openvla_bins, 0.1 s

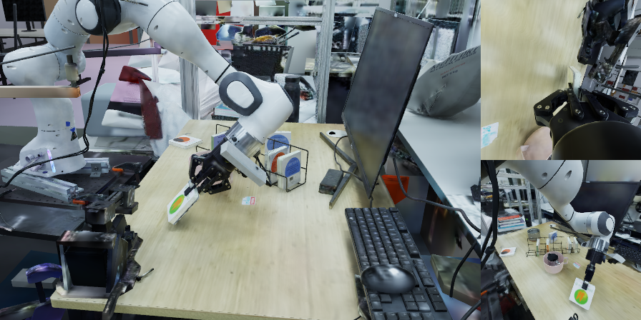R -125 84 1070, -69 70 15, -69 -59 -42, 15. Camera 569, 0 -92 -38

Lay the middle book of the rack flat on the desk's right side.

128 129 129 128 128 128 1
